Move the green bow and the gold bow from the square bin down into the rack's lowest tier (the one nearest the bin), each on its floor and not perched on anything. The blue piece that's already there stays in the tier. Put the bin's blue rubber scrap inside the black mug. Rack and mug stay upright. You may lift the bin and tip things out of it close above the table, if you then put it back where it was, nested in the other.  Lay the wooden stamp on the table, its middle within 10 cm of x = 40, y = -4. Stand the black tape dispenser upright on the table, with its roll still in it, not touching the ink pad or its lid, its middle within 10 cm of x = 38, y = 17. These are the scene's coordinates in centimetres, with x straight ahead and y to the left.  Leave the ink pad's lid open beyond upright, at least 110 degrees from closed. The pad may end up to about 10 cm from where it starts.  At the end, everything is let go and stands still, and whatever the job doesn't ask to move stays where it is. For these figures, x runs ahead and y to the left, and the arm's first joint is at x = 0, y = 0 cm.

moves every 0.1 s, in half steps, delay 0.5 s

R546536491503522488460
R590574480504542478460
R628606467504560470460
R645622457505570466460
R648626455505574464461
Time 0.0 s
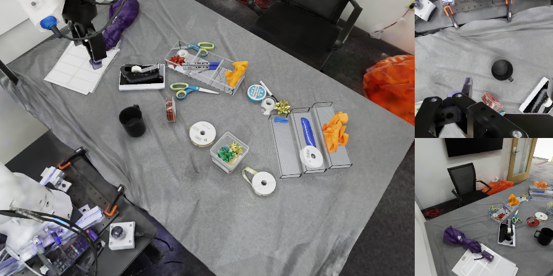C563 R429630370482598488439499579088e363566289

R647624457505574464471
R645622459505574464480
R647622459505574464489
R648622461503574464500
R650622462503574464500
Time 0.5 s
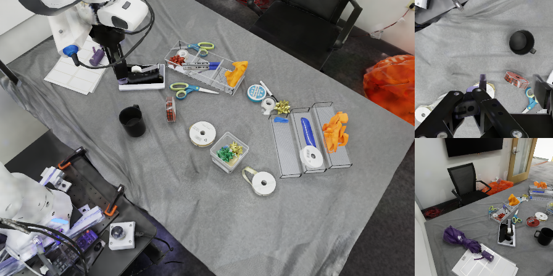C563 R448644367494600495463503593053e363566290

R649624466503574464500
R651624468505574464500
R639626472505570466500
R630626477504566470500
R609622486500556475500
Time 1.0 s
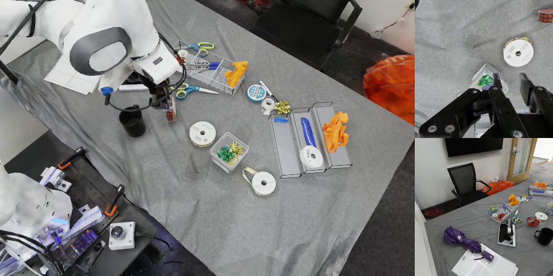C563 R475667359516599497510502599028e371565298

R594620495497548479500
R569584503500532485500
R548548506501520490500
R533516506501510494500
R524496504501504494500
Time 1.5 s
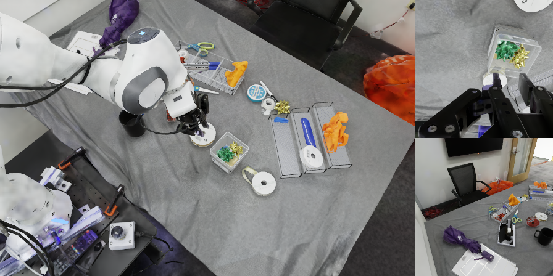C563 R499690351534593486551494586028e391566310

R518490503
R514492502
R508494500
R504498501
hold
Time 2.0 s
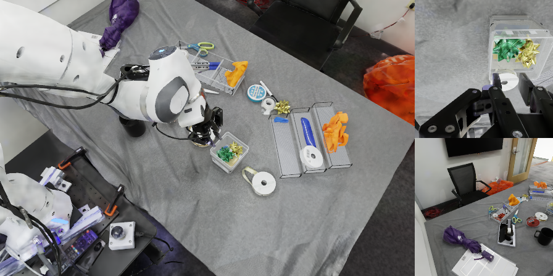C563 R507704351536591480565491576028e407572316

hold
hold
R499514496490502489500
R498524491479504478500
R493536486471506470500
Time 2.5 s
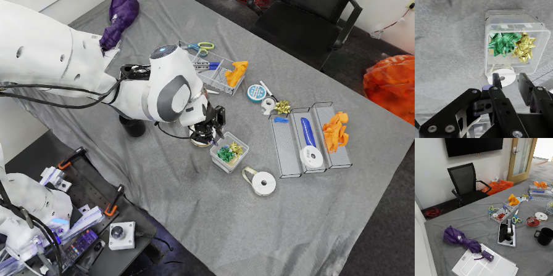C563 R509703351538590480565490575028e407572317

R490544483467508467500
R492542482466510464500
R497540481466510462500
R501538480466510462500
R505538481466508462500
R513540483476506473500
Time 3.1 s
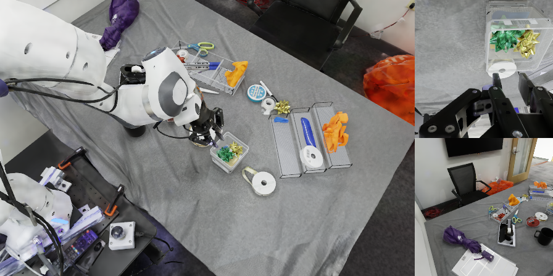C563 R509706350548583472564489576028e408574319

R516542486486504484500
R519536484492504492500
R519520484495502497500
R516514487
R511512490
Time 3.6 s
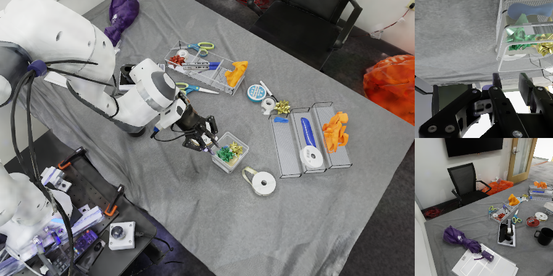C563 R507713347563563454565490575028e412579329

R508516492
R506518491
R507522489
R507522489
R506516491
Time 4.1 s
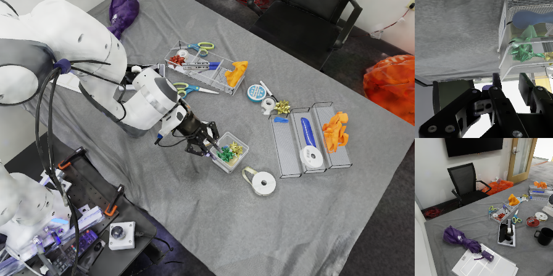C563 R509719345566558451565489575028e417584334

R504510493
R503506495
R501504496
R501502494
R501504494
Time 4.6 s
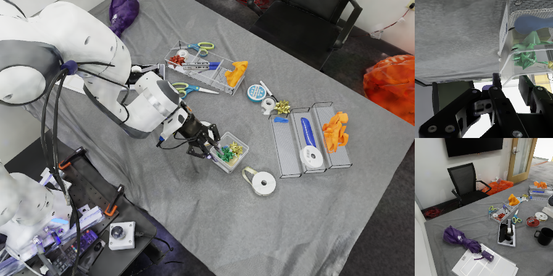C563 R510722345566557451565489575028e418585335

R501502494
R501502496
R501502496
hold
hold
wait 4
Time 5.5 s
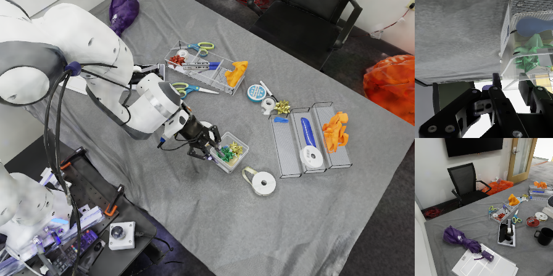C563 R511723344566557451565489575028e419586336

hold
hold
hold
R499498498500502500472
R498498500500502500472
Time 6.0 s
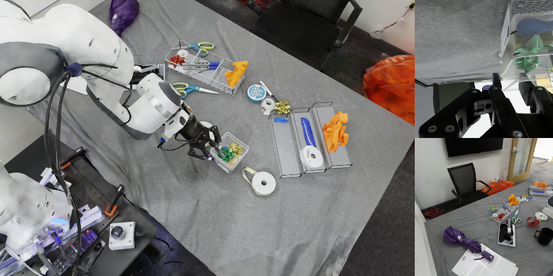C563 R511723344566557451566489575028e419586336

R498498500500502500475
R498498500500502500484
R498500500500502500494
hold
hold
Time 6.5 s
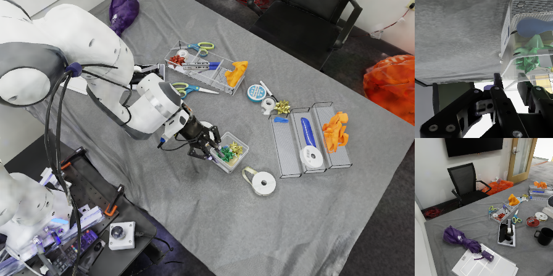C563 R511723344565557451565490575020e419586336

hold
hold
hold
hold
hold
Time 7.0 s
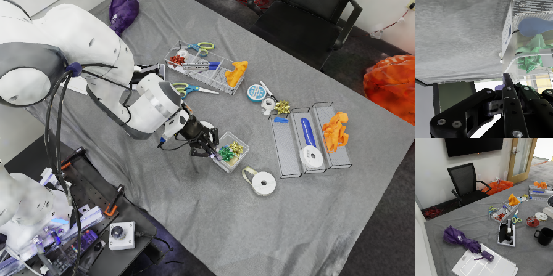C563 R511723344565557450566490575003e419586336

R500484500
R500468500
R500450500
R498432500
R498408500
R493390496
R487376495
R484370492
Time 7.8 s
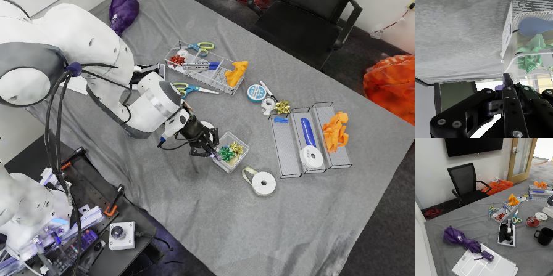C563 R511722344565557450566491574003e419586335

R462386480509498506497
R440406468515498514497
R400440448528500528497
R372464434539500541497
R356480426548500547497
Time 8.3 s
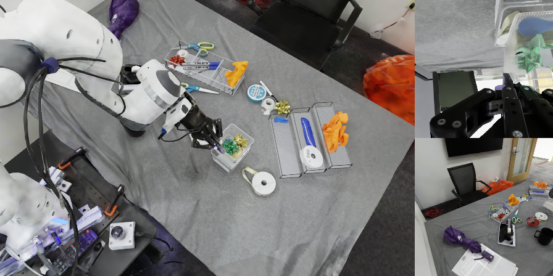C563 R513708345565557449567491574003e413580330

R350486425552500548497
R364498434554500547497
R378510446557500545497
R406530464557500543497
R430546474556500541497
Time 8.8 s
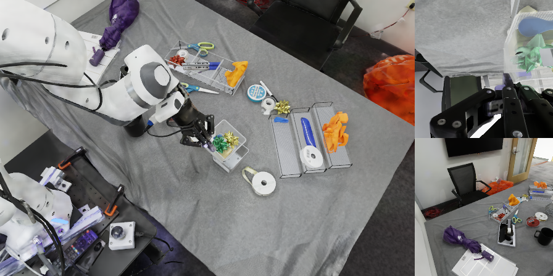C563 R502697339554571455570493571003e400570317

R451558483556502541497
R461566490553502542497
R473570493551502542497
R480576489551502544497
R489572485544500544497
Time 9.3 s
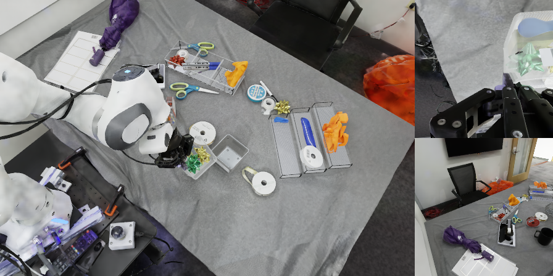C563 R482700327523595480574496567003e385565302

R502568484541500541497e619542592
R516560486534500536497
R521556483529498532497
R521550481525498531497
R520546480525500533497
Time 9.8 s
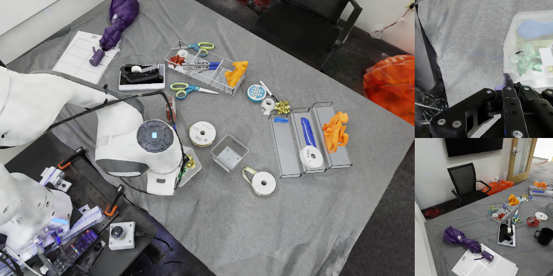C563 R472712324495599515577495563003e392566302

R517542484523500531497
R513538489523502531497
R506532493520502528497
R500526498518502525497
R495518503517502523497
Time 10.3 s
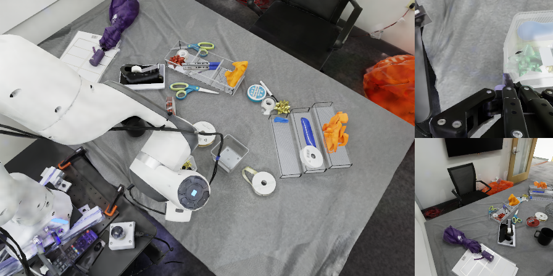C563 R471721323473588538577496563003e410574314

R490514508515502522497
R482508514513502520497
R474504520510502519497
R469502525510502517497
R464500528508502517497
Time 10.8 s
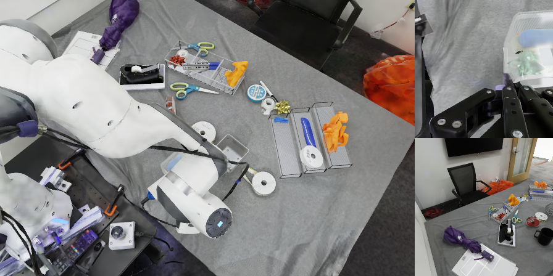C563 R471727324459576551577499563003e425584318

R464500528508504517497
R460500527508504517497
R458500526508504517497
R454500525508504517497
R455496524509504515497
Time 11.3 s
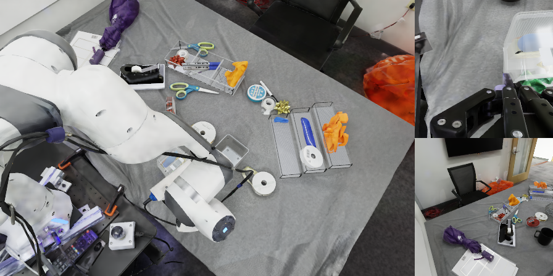C563 R467728330452566558577500564003e431589319

R455494524507504514497
R455492524506504516497
R455492524506504516497
R453492523506504516497
R453494521506504516497
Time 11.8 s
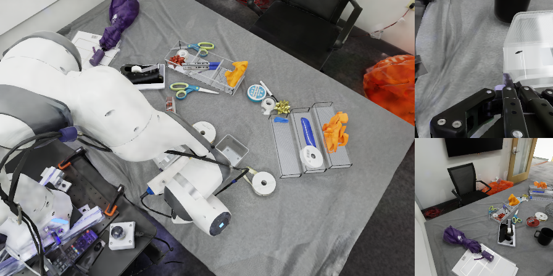C563 R460729338447557562576501565003e432591320

R465494510503504513497
R478496498499504510497
R486496490498504508497
R491496487497504505497
R491496487497504505497
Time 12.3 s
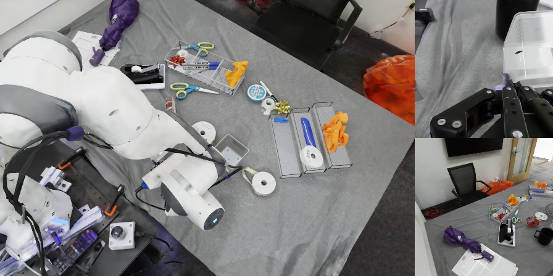C563 R453728345443549566576502565003e433592321

R491498487497504505497
R493496488497504505497
R494496490497502505497
R497496495
R499496498
R499496498
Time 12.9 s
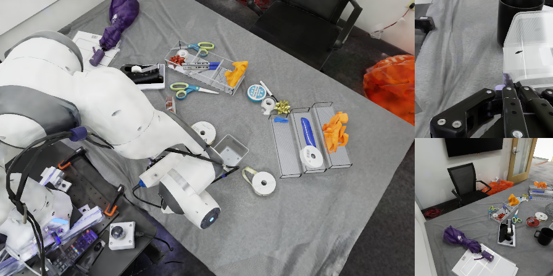C563 R451727347442546567576502565003e433592321

hold
hold
hold
hold
hold
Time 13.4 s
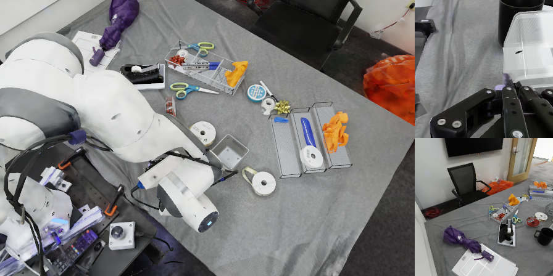C563 R450727346442545568578504563003e434592320

hold
hold
hold
hold
hold
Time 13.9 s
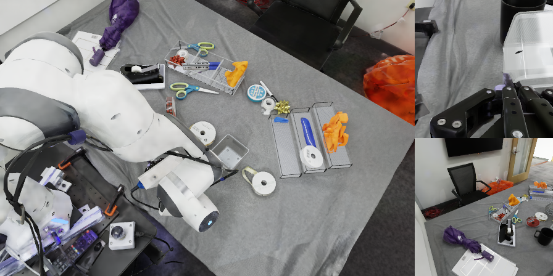C563 R449727345442545567577505563003e434592320

R494466507
R489428512
R496406509492500492497
R501396504486502484497
R516410494470504465497
R527432482457504452497
R535448476449504442497
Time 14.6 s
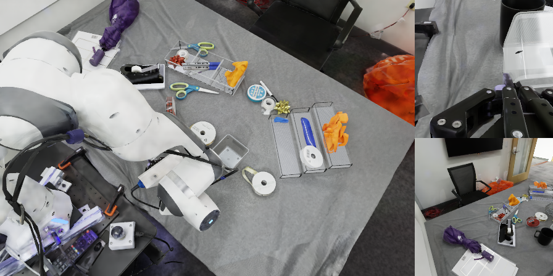C563 R450725346441545567577505564003e432590320

R537454476447504439497
R539458475448502437497
R542460474448502437497
R544462472448502437497
R546462475450502438497
